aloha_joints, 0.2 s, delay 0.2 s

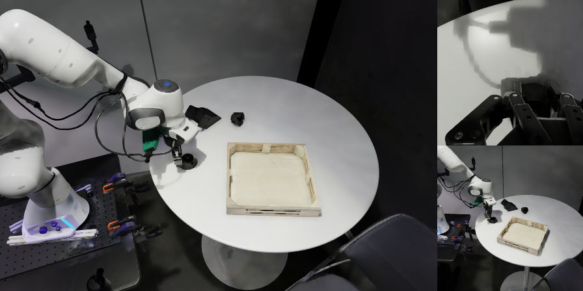R joints -2 -5 2 -150 2 145 10, 430 1 22, -1 1 -100, 19 98 0, 35. Camera 341 -648 837, 24 61 -75, 93 -36 0
[-0.027, -0.079, 0.032, -2.610, 0.026, 2.527, 0.177, 0.42]

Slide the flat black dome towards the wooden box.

[-0.041, 0.083, 0.016, -2.422, -0.001, 2.511, 0.175, 0.42]
